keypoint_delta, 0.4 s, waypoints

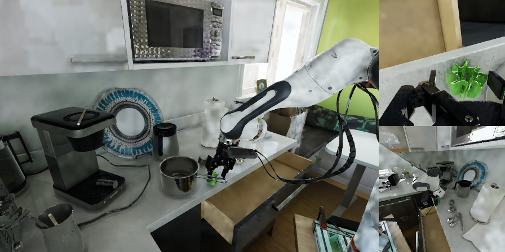R 119 507 683, -27 96 -10, -86 -28 -43, 76. Camera 547, 0 36 93, 100 0 0

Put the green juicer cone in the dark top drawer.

R493515497489501503492496501
